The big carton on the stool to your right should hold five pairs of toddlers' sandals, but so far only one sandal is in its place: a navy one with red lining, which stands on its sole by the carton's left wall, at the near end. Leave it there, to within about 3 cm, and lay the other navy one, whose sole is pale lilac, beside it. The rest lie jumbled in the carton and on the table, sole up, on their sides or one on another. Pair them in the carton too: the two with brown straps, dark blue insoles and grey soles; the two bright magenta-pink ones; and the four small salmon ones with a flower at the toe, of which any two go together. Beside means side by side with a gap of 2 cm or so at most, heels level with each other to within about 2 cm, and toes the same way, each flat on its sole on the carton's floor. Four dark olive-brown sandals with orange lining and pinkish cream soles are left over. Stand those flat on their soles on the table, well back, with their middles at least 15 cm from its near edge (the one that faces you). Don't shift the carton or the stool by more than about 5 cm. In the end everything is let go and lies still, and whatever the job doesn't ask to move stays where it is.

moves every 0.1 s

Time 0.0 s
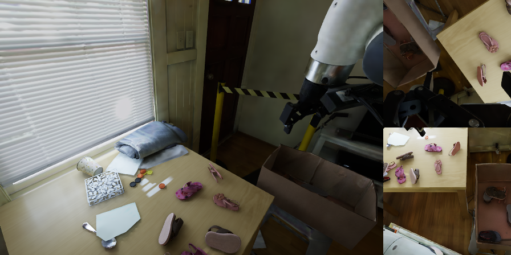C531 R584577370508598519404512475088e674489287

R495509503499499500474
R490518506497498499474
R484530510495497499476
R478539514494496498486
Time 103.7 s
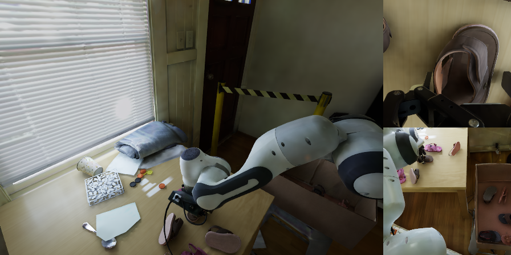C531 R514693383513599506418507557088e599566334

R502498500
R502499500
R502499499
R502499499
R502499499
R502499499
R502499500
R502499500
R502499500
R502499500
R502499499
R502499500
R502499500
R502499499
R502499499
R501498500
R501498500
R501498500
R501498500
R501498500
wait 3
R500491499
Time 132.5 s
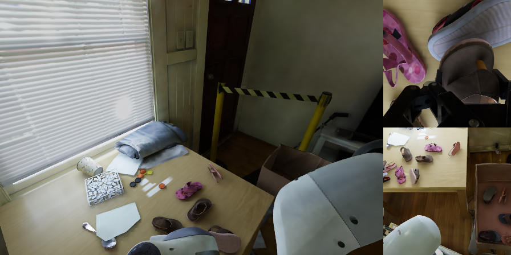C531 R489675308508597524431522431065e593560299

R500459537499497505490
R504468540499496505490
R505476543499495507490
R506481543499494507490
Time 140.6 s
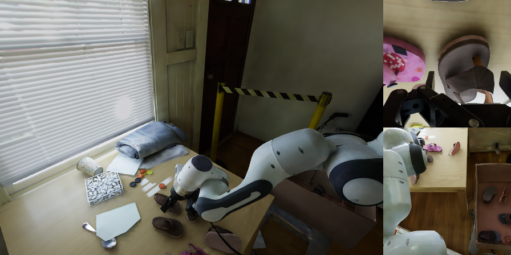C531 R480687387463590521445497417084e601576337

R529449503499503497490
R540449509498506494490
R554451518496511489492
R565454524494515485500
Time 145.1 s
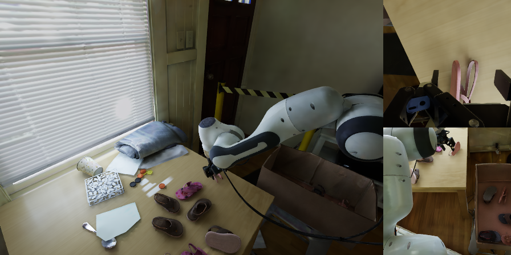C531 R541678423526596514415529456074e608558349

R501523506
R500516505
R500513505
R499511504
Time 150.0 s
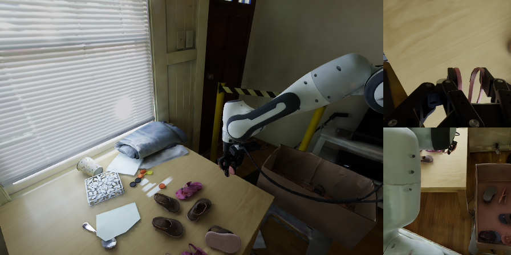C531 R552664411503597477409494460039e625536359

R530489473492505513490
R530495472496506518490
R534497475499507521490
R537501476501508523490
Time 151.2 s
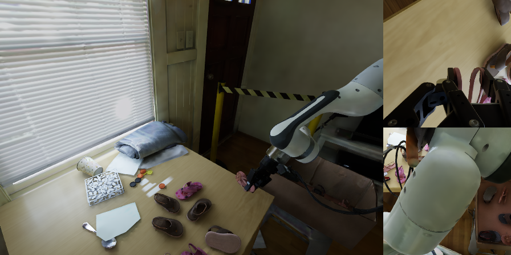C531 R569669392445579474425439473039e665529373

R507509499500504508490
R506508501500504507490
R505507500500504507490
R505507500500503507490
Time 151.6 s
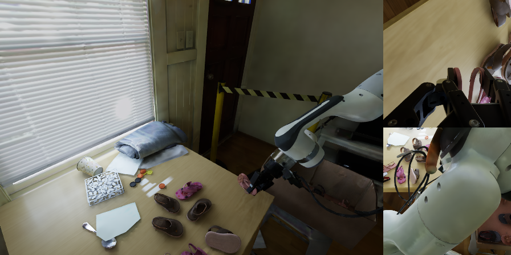C531 R571671390438574475430433475039e674535377

R506507501500503506490
R506507501500503506490
R504506503500503503490
R503504504500503502490
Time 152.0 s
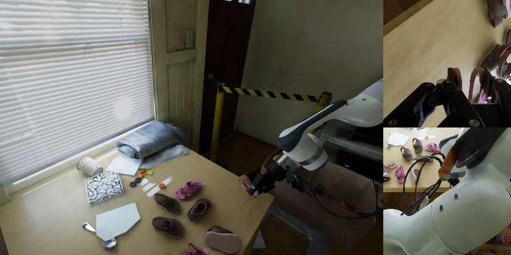C531 R572672389433570475434429476039e681541379

R502503505
R502502505
R502503505
R503503505
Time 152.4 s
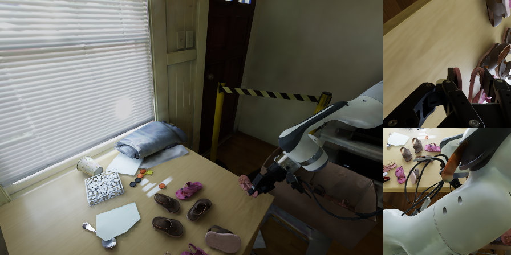C531 R571672389432570476434428476039e682542379

R503503504
R503502503
R502502502
R502502502
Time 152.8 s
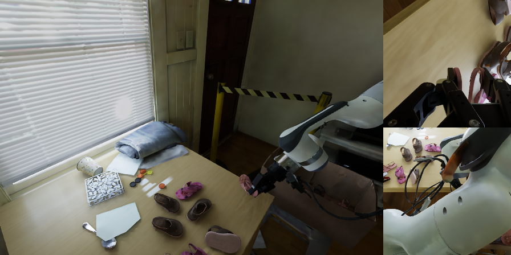C531 R572672390433570477434429477039e682542379

R501502501
hold
hold
hold
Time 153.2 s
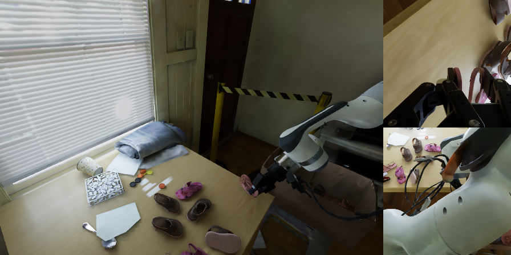C531 R572673390433570477433429478039e682542379

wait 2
R499509500
R499518500
R499524501
R497527501
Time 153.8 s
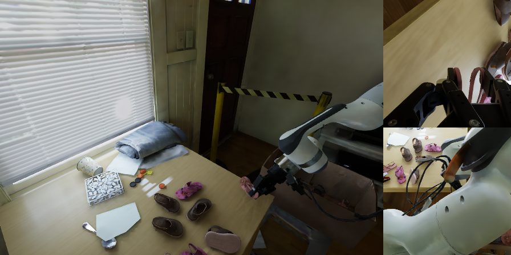C531 R573676390433571477433429479039e682545380

R496525502
R496519502
R496515502
R497513502
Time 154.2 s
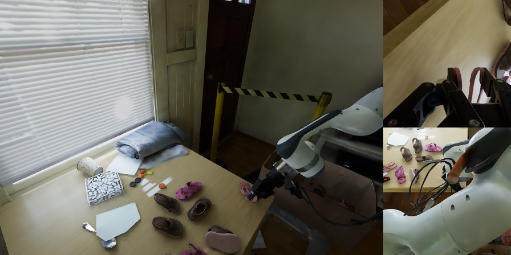C531 R573682389433570477433429480039e682550382

R497511502502498500490
R497508502502498500490
R497505502503498500490
R498503501503498500490
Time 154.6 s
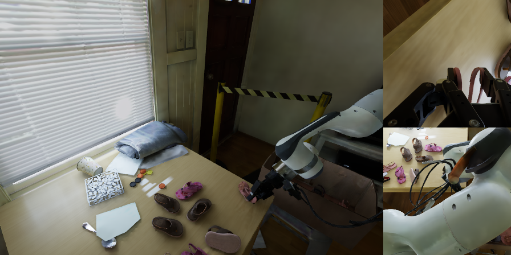C531 R573683390433570477433429479039e681551382

R498502501502498500490
R497500500502498500526
R496499500501499500526
R496497499501499500526
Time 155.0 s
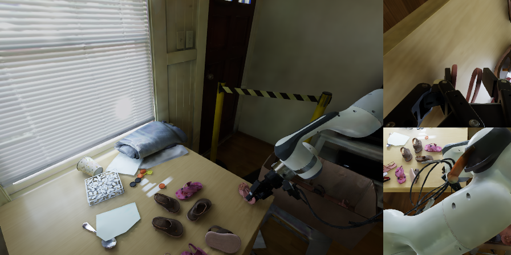C531 R572684390433571477433429477050e680552382

R495495498500500500519
R497495499500500500510
R498495500
R499496500
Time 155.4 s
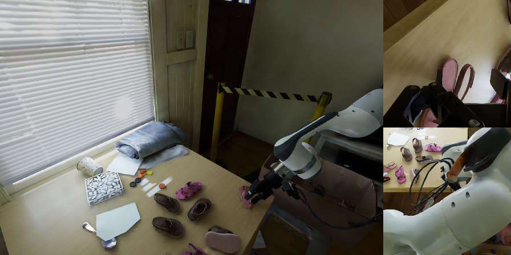C531 R571684389433571477433429477065e680552382

R499496500
R499496500
R499496500
R500496500
R501497500
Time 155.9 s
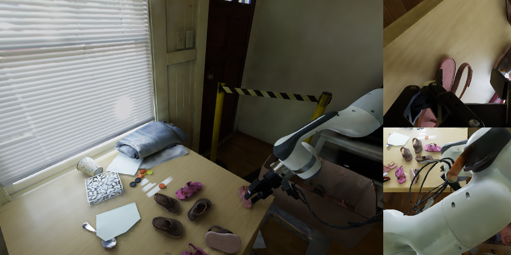C531 R570683390433571477433429477065e680551382

R502498499
R502498499
R502498499
R502498499
R502498499
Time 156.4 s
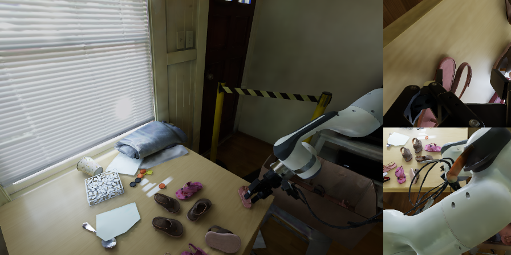C531 R570683390433571477433429477065e680551382

R502498499
R502499499
R502499499
hold
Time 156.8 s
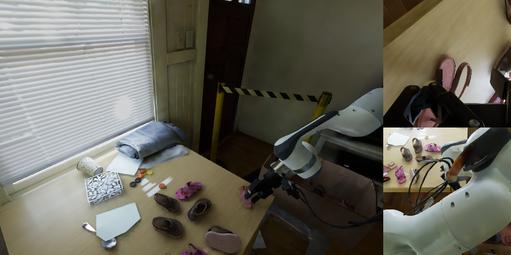C531 R571682390433571477433429477065e680551382

hold
hold
R505493501501500497500
R510485503502500494500
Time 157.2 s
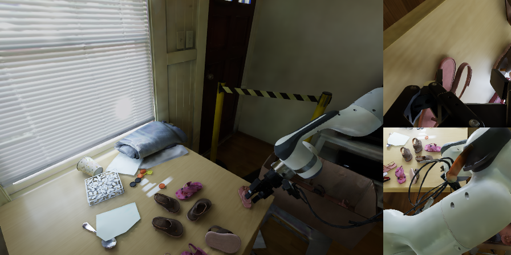C531 R571682390434571477432430477065e679549381

R518471505504500488500
R524460506506500482500
R517456498507495481517
R508455489508489480517
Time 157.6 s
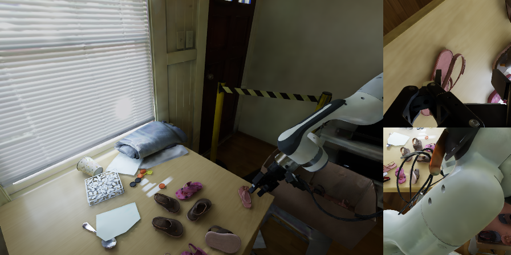C531 R575673391443579480425439474072e673534376

R493458477506482484514
R483461471505477487505
R477469468503475491500
R476477468502475493500
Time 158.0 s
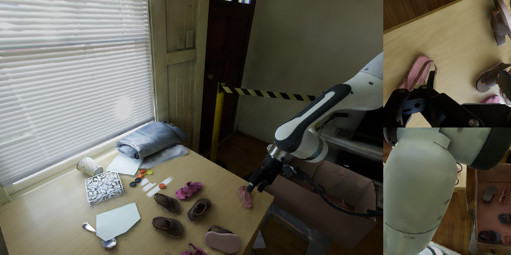C531 R569661382457586474426450456082e658517363

R481486474500480495500
R478493475499480496500
R474498475498478497500
R475501479498481498500
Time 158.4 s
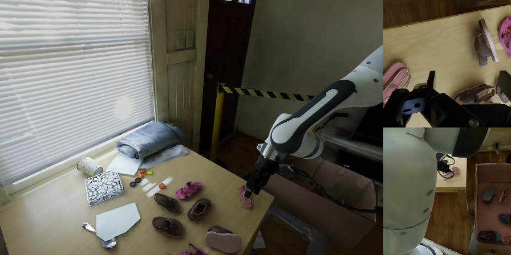C531 R563657373465588467434452442082e651513358

R471506478498480498500
R469512475497479498500
R471515478497481499500
R469520479496482500500
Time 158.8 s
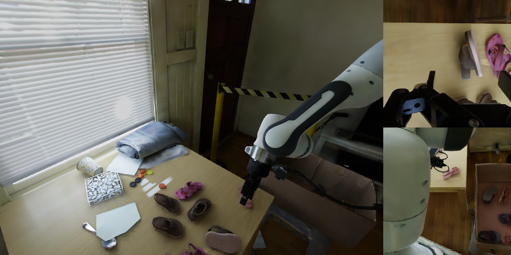C531 R555657365473588461445453431082e646515356

R472523481496484500500
R474525484496485500500
R479523489496487500500
R482522492496489500500
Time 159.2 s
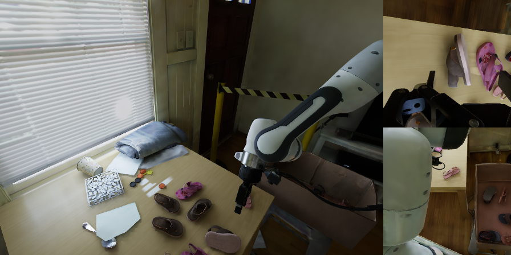C531 R549659359478587456453451426082e641519358

R484520494497490500500
R486519495497490501500
R488518495497491501500
R489517495497491501500
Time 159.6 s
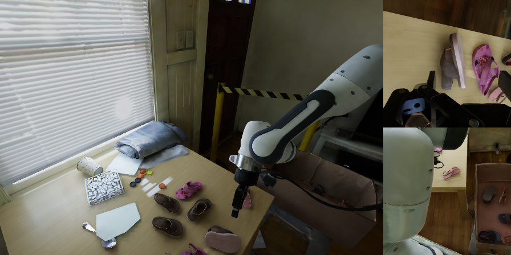C531 R546661356481586453457450425082e638522359

R492516498498492500500
R492516498498492500500
R491516497498492500500
R492516497498492501500
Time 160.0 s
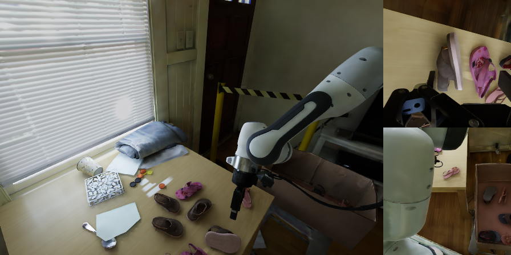C531 R544662355482586452460449424082e637524359

R493516498498493501500
R495515500499494501500
R497515501499495500500
R498514502499495500500
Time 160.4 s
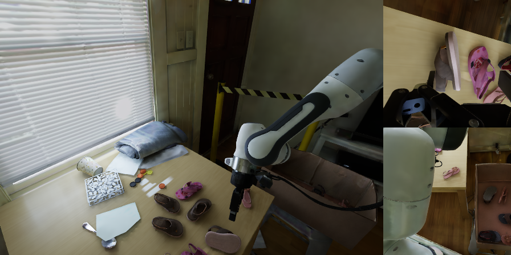C531 R544662354483586451461449423082e636525360

R498514502499496500500
R498513502499496500500
R497512501499496500500
R497509501
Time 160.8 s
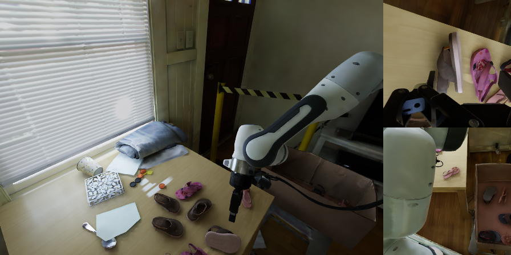C531 R543665355484585450464448423082e635527361

R498505500
hold
hold
R501497500
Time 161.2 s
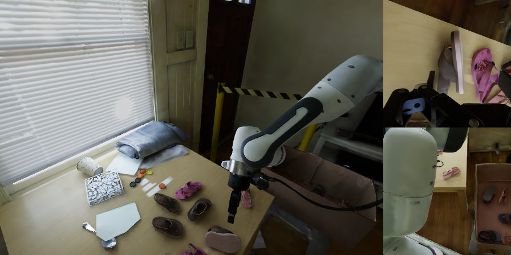C531 R543666355485585450465448422082e634529361

R502497500
R502497500
R502497500
R502497500
R502497500
R502497500
R502498499
R502498499
R502499499
R502499499
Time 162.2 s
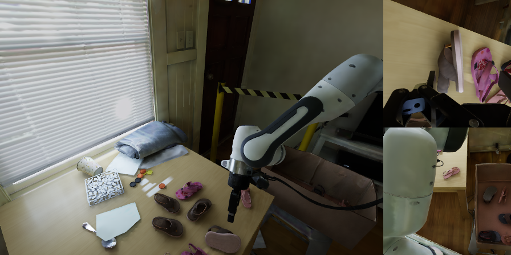C531 R543666355485585450465448422082e634529361

R502500498
R502500499
hold
hold
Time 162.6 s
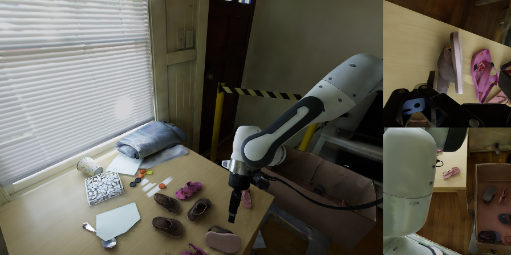C531 R543666355485585450465448422082e634528361

hold
hold
R499507500499498500487
R498514499498494500487
R498522497496491501491
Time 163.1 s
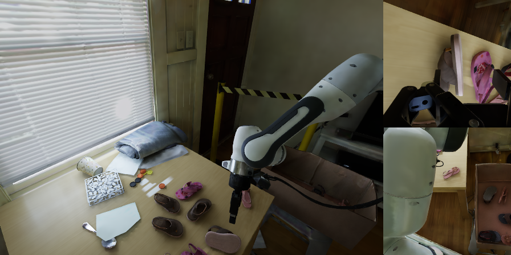C531 R544666354486585450465448422069e634528361

R494530496495488501500
R490535495496490502500
R488537495497493502500
R487537493497496502500
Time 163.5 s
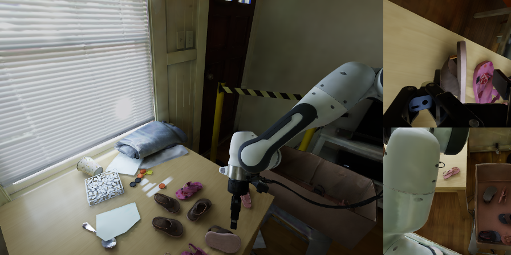C531 R545673352491584446473446421069e632534363

R488534493498498502500
R488527496
R488525497
R488524498
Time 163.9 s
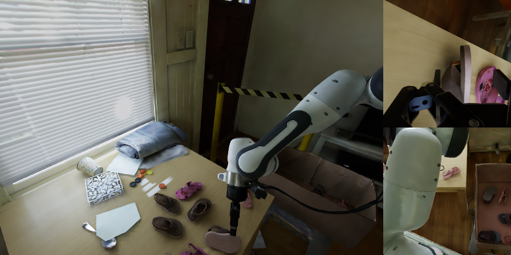C531 R545678349492583444473444421069e630539364

R488523499
R488523499
R488521500
R489520500
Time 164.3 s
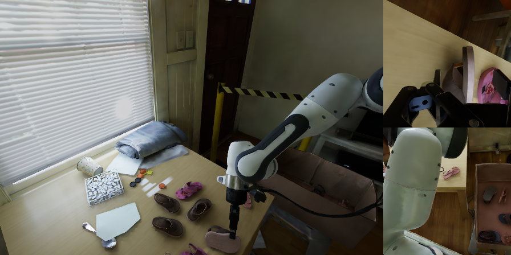C531 R544680348492582444473444422069e629541364

R489521500
R489522499
R489520500
R489518501
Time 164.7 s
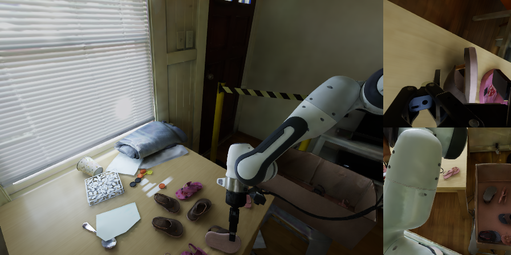C531 R544682347492582444473444422069e628542364

R490515502
R490514503
R490513503
R490513503
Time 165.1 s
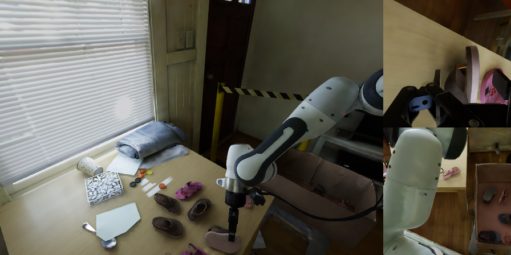C531 R543683348492583444474444421069e628543365

R492512502
R494510501500500501460
R496506500500500500460
R498501501500500500460
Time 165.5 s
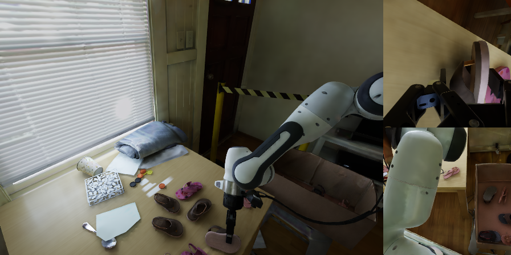C531 R541687348491583444474444421052e626546365

R500498501500500500460
R501497501500500500460
R502497500500500500460
R502497500500500500460
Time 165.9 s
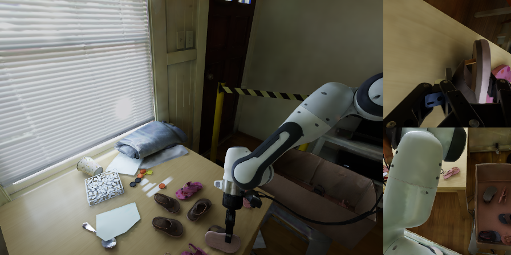C531 R541687348491583445475444421043e626547365

R502497499500500500460
R502497499
R502497499
R502497499
R502497499
R502497499
R502497499
R502497499
R502498499
R502498499
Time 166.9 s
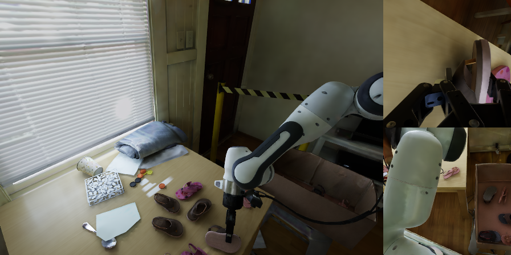C531 R541686348491583445475444421043e626546365

hold
hold
hold
hold
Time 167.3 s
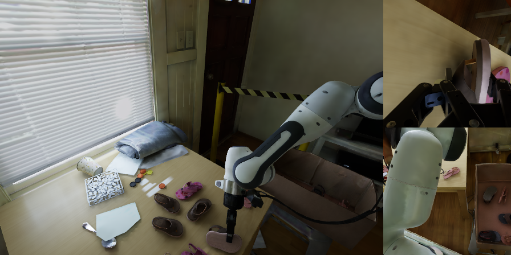C531 R542686348491583445475444421043e627545365

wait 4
R499490503
R500479505
R501466515
R505455523
R508455528505500495490
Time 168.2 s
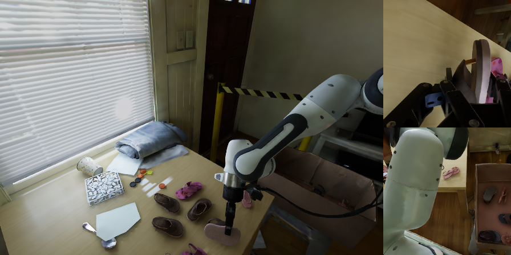C531 R540678353489583446475445420043e629541364

R509460531510500493490
R510465532517500489490
R511470534522500486490
R512470539525501485490
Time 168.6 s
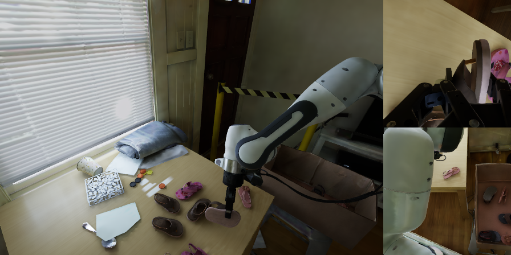C531 R541668364493591459472459413043e630531359

R510468543527502485490
R510470546526502486490
R511472548525502487490
R510480538519502489490
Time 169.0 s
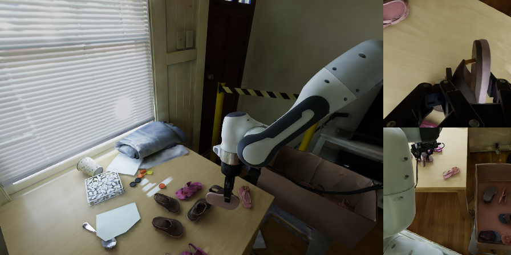C531 R542660377502599484468485406043e626523350

R510484539520502489490
R509488543521503489490
R506492535517502490490
R503494538519503490490
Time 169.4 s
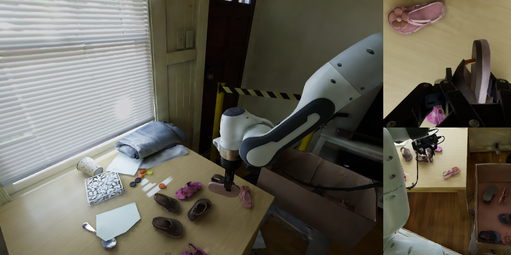C531 R545657387509600502466505406043e624520345

R503496543521503490490
R502498537518502491490
R501502539519502491490
R500507543521502490490
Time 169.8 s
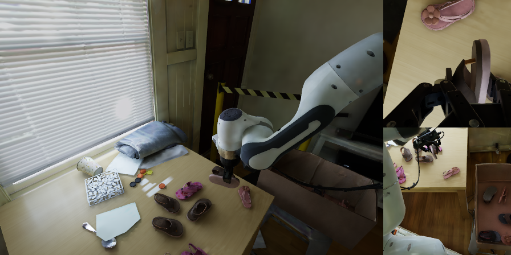C531 R547655398515597520466524409043e621521341

R499510538518502491490
R497517540519503491490
R497521544521503491490
R496520540519502492490
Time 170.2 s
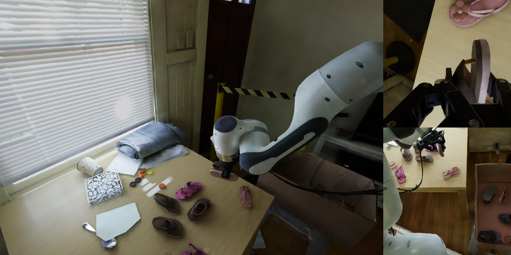C531 R548657409521591536466541415043e616525339

R496523542520502491490
R495525545522502491490
R494523542521501492490
R493523541521501492490
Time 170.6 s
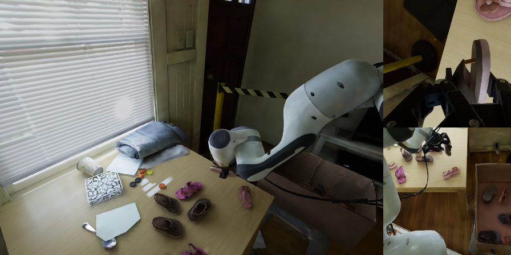C531 R550663419527582550468556424043e610534338

R492521537519501493490
R492518535518501493490
R491514528515500494490
R492512525514500495490
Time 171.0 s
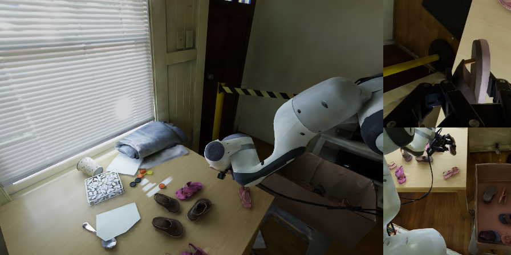C531 R550667427531574559469567432043e605543337

R492510521513500496490
R493509519512500496490
R493508517511500496490
R493508515510500496490
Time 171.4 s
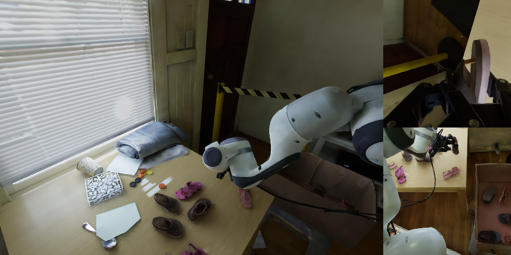C531 R550669432532570564470572437043e603548337

R492506511509500496490
R493506511509499496490
R493506511509499496490
R493506510509499496490
